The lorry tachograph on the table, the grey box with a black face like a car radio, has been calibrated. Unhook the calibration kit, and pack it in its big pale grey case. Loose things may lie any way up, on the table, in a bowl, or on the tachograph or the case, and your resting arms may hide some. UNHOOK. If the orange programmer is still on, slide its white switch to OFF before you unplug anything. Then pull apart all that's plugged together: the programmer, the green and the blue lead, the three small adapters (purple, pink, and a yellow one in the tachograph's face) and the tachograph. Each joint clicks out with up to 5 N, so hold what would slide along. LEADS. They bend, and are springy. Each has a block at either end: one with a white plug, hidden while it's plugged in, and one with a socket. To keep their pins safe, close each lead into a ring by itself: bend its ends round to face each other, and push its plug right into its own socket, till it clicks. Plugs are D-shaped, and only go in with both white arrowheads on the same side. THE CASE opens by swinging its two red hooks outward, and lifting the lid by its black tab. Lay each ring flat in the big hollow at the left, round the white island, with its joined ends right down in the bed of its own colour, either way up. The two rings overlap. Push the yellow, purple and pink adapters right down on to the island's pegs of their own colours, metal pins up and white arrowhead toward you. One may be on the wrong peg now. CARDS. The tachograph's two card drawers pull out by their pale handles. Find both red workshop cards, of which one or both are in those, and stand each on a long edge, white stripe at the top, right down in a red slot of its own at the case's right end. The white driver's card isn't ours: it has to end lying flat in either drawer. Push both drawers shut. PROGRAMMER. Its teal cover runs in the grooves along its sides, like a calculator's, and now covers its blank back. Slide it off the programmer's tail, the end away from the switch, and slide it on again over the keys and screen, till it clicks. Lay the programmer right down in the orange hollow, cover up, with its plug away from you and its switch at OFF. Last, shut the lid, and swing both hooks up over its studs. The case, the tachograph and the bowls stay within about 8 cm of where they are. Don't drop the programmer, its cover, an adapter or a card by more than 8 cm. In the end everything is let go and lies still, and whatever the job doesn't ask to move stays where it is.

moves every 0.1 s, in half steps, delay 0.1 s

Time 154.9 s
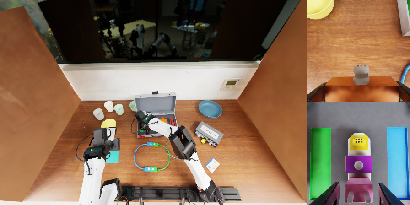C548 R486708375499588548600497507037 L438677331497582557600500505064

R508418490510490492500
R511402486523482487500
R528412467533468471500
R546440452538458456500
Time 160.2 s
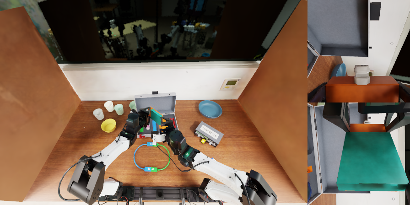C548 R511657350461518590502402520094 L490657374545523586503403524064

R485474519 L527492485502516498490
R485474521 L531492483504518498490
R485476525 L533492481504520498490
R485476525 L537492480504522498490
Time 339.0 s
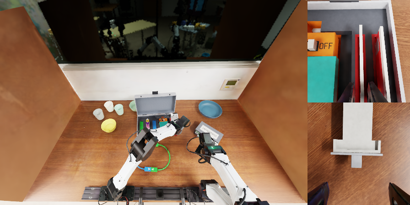C548 R581703319527592527575497434050 L536706381494572570600499510015

hold
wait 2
R504516508500502500500
R505532514
R506542510496504500500
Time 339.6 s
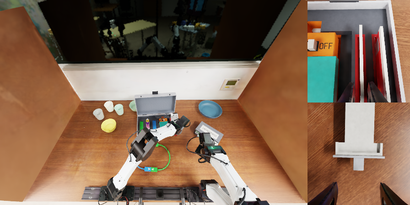C548 R581704321527592529575499434041 L536706381494572570600499510015

R504534498492502500500
R504526498
R506524502
R506526500
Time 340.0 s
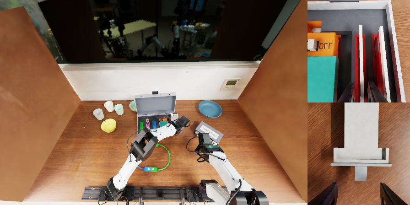C548 R582708322528592528574498433041 L536706381494572570600499510015

R506526498
R504524498
R504524500
R504524498
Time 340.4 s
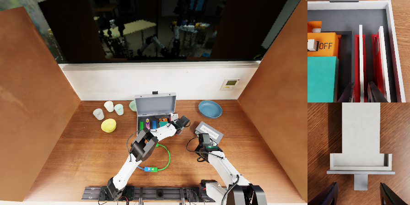C548 R583711323528592528574498433041 L536706381494572570600499510015

R504520498
R502514496
R500510496
R498508496
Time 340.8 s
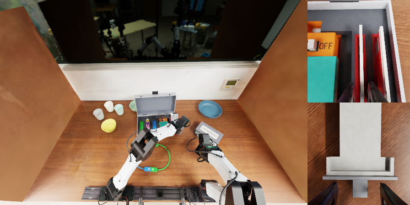C548 R584713323528592528574498433041 L536706381494572570600499510015

R498508496
R500506496
hold
hold
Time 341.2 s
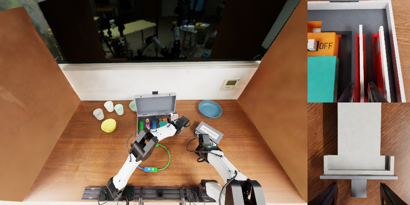C548 R584714323528592527574497433041 L536706381494572570600499510015

hold
R500500500500500500468
R500500500500500500468
R500500500500500500486
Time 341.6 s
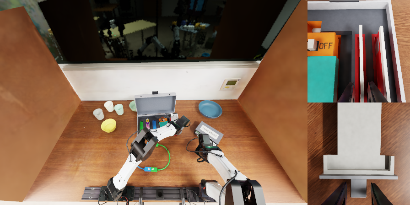C548 R584714323528592526574497433019 L536706381494572569600499510015

R500500500500500500495
R500500500500500500495
R500500500500500500495
R500500500500500500504
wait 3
R515500517
R529500531
R540498542
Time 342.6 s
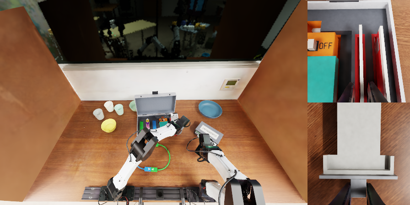C548 R585714324528592527574497433014 L536706381494572569600499510015

R542498544
R542498546
R542498546
R529498531
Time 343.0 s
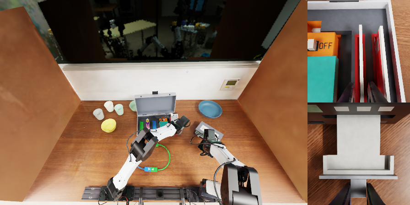C548 R592714332528592527574498432014 L536706381494572569600499510015

R525498527
R525498527
R527498531
R519498523
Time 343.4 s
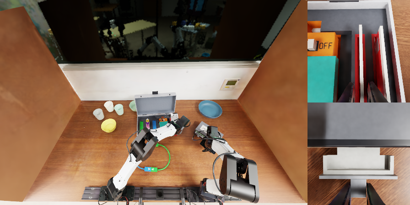C548 R597714336528592527574498432014 L536706381494572569600499510015

R515498519
R515498519
R515498519
R515498519
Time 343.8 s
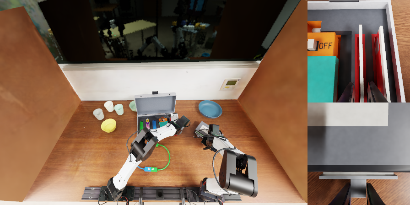C548 R599714339528592527574498432014 L536706381494572569600499510015

R513498517
R515498517
R515498519
R513498519
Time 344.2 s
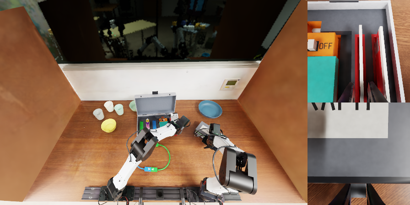C548 R600714340527593526574498432014 L536706381494572569600499510015

R513498517
R513498517
R513498517
R513498517
R513498517
R513498517
R513498517
R513498517502500496539
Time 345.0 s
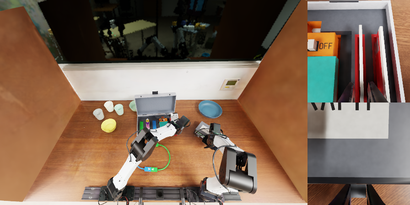C548 R600714340526593526574498433014 L536706381494572569600499510015

R513498517502500496539
R511494515502500496521
R509484516
R507486512
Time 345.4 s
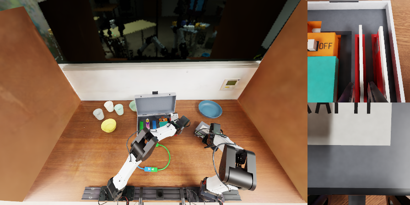C548 R601716341526593525574497433052 L536706381494572569600499510015

R507486512
R494472498502502498500 L500478500
R483456483502502500500 L498458500
R465442480506490500500 L492444494502508498500
R451436480510480502500 L484440489504518496500
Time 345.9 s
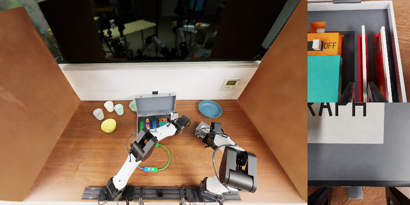C548 R601712340527593525574496433052 L536703381493572569600500510015

R426458491514458505500 L461468470502534500500
R408484494516440509500 L436510455498546508500
R394510489511428513500 L418546446493554516500
R389526481507422512500 L419560440491560518500
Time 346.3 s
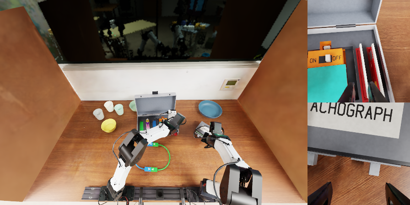C548 R593702341522589539585502447052 L531690378510566574600492495015

R385526483509418512500 L425558437491566518500
R383522483509416512500 L433552433493568514500
R383522481509414512500 L437548433495570512500
R383522481511414513500 L439548429495570512500
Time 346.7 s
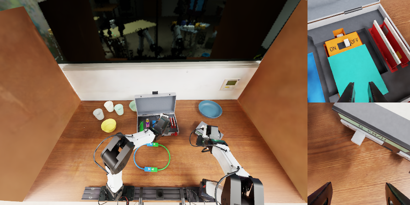C548 R579702342503586551598507483052 L518693370527566570595495468015

R381522477511414513500 L441550427496572510500
R379520474511414513500 L443546425496572508500
R381518473511414515500 L445544423498574506500
R381522471511414515500 L448542422498574502500
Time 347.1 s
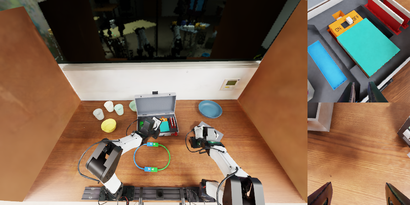C548 R565702343480581555597508523052 L506695363544567560582498442015

R381526469509414514500 L448542418498576502500
R381526465509414512500 L450542416498576500500
R385522465511414513500 L452536416500578498500
R387512471513414515500 L452530416502578494500
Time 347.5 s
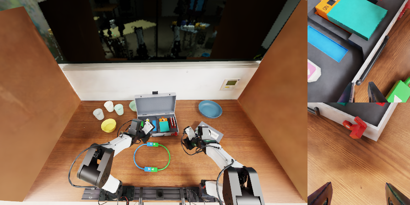C548 R550704343457576548580508560052 L494698354558569543561498421015

R389502477517414515500 L454524418506578492500
R389492481519414517500 L457512430513576489500
R389492477519414517500 L458506446519576485500
R391494473519414517500 L456508456521574483500
